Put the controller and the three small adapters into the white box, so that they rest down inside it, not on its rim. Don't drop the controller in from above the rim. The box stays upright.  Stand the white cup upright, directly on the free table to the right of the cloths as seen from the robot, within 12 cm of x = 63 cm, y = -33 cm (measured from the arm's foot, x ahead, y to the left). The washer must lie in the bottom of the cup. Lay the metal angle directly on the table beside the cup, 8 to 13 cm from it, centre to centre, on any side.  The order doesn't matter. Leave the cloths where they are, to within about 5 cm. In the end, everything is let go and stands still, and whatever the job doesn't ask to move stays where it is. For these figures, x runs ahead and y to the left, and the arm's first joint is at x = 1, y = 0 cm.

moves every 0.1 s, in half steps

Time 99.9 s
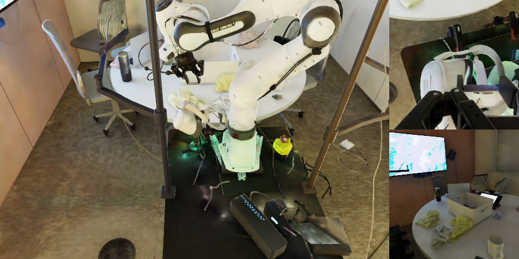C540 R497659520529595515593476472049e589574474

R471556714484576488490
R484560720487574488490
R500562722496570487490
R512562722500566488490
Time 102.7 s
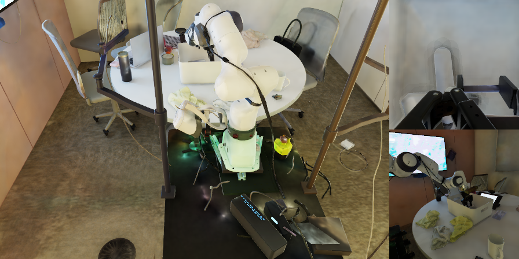C540 R530722685525596515511513401049e524619563

R512602500499506496490
R511594495499506496490
R511584491499506496490
R512580489497506495490
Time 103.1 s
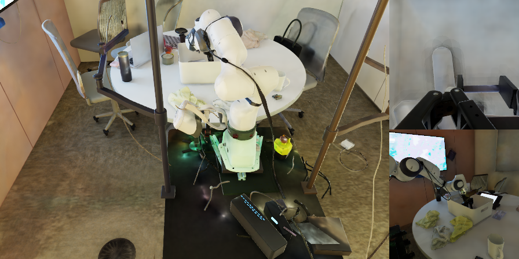C540 R530731687525596516511514402049e525626565

R512568487497506495490
R512558486497506495490
R512552484497506495490
R510548483497506495490
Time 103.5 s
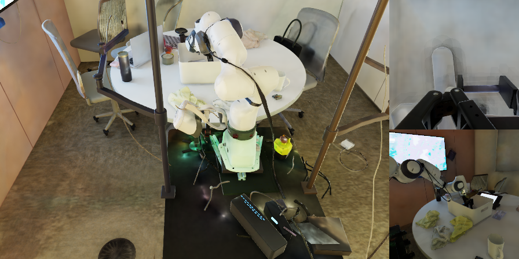C540 R530733687525596516511514402049e525628565

R511548481497506495490
R511548479497506495490
R513544482497504495490
R510532487497502495490
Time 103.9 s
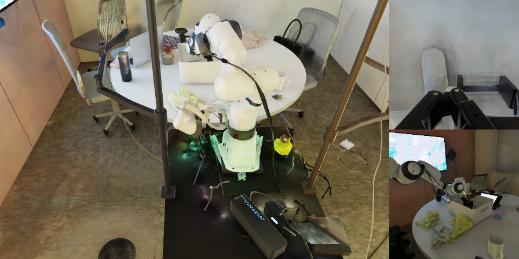C540 R531737686525596514509513401049e525630566

R507514495
R504498503
R503488505
R503490505
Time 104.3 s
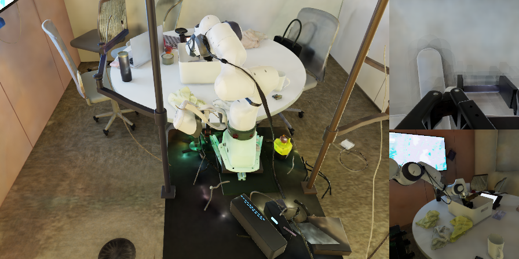C540 R531739685526596514509512401049e525632566

R506494501
R506496497
R505498497
R503498494
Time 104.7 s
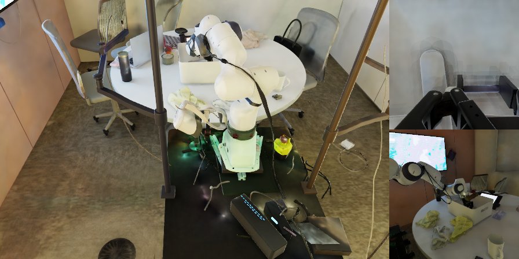C540 R532739686527595514509512401049e525632566

R501498494
R501498494
R501498494
R501498496
R501498496500502500514
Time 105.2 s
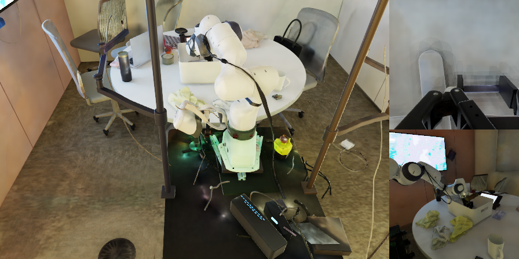C540 R532739685527595514509512401049e525632566

R500498498500500500509
R500498498500500500509
hold
hold
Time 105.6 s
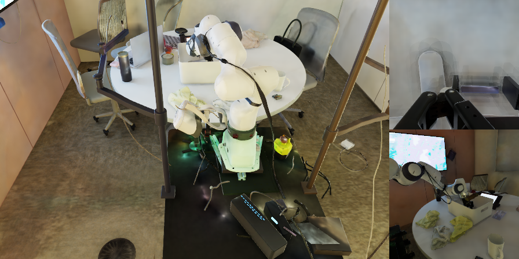C540 R532739685527595514509512401058e525632566

hold
hold
hold
hold
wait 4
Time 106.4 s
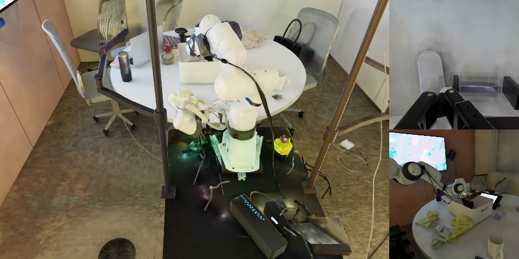C540 R532739685527595514508512401058e525631566

hold
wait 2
R500488502
R498478502
R496448499
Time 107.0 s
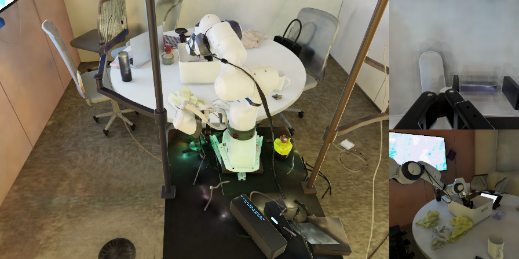C540 R532737685527595514508512401058e525629565

R492422497
R488382484
R484352472
R477332446
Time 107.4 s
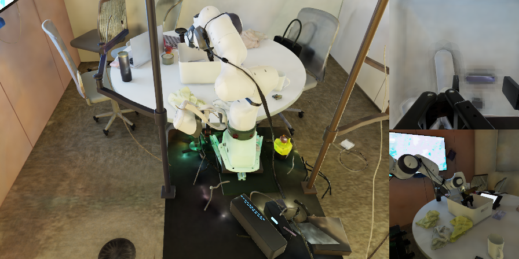C540 R530721686527595516508514401058e524619562

R472322424494496499500
R464332392490490499476
R460346367486486498476
R454374338482478498478
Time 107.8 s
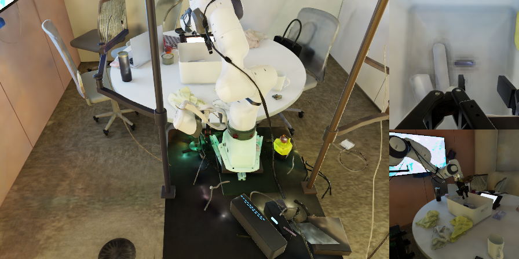C540 R525696675528595514511512401041e521598551

R448394319478472497488
R445422301476466495500
R442440288475462494500e543374367
R443452284475460494500e554388368
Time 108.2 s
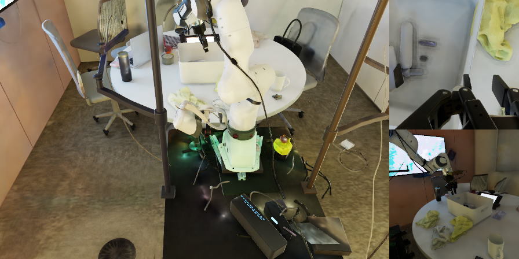C540 R516684648531595507525499403033e523580534

R441458284474460496500
R442456290476460497500
R441452294478458497500
R445450299478456495500
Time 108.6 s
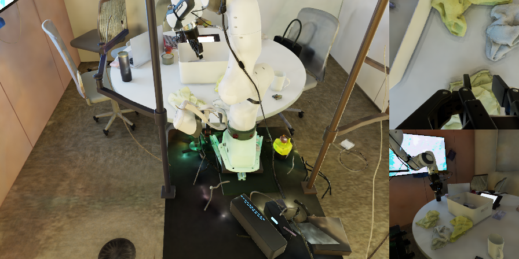C540 R507680620532595501540487409033e529569519

R446448303480456495500
R452446306482454496500
R456446308484454496500
R466444310489450494500
